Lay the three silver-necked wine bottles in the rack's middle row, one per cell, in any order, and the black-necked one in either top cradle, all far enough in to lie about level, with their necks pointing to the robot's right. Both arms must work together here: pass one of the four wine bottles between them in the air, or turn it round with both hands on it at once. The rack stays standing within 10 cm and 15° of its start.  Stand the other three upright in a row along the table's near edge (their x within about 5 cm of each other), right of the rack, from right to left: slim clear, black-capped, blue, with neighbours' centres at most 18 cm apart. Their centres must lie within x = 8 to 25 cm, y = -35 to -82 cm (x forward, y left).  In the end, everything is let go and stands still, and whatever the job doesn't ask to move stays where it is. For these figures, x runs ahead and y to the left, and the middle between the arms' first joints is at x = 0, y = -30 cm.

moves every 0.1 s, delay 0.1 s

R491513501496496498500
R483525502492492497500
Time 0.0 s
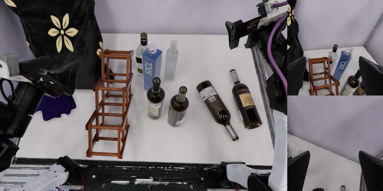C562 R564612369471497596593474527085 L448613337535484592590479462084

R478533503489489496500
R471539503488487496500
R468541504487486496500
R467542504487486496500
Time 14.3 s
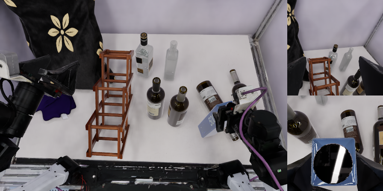C562 R564678329478543587597501524060 L448613337535485592590479463084

R498527517491502497490
R498526517492502498490
R498524517493502498490
R498520518494502498490
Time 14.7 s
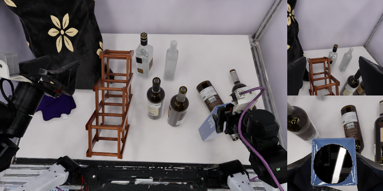C562 R564681328479547586597501523060 L448613337535485592590479463084

R498518518495502498490
R498517518495502498490
R498516518495502498526
R498514517496502499526
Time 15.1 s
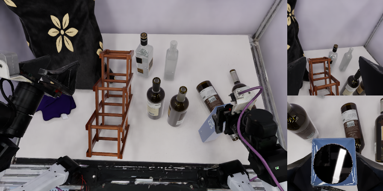C562 R564683328479549584597501523060 L448613337535485592590479463084

R498507514499501499524
R500510505497501499500
R501516497494500498500
R502517494493500498500
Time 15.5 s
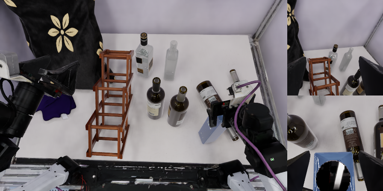C562 R563682334480545587598501522085 L448613337535485592590479463084

R502514494493500498500
R502511494494500499500
R501508494495500499500
R501505495497500499500
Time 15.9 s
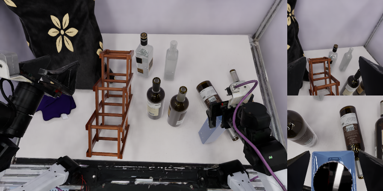C562 R563684333481549585598501522085 L448613337535485592590479463084

R501502497
hold
R500498500
R500497500
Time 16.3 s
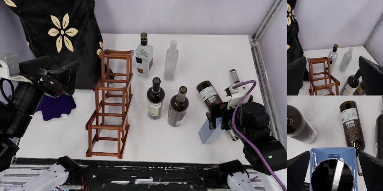C562 R564686332481552583598501522085 L448613337535485592590479463084

R500497500
R500497500
R500497500
R500497500
R500497501
R500498501
R500498501
R500498501
R503494487497500499500
R506489473493499498500
R506489472493499498500
R511475472496503498500
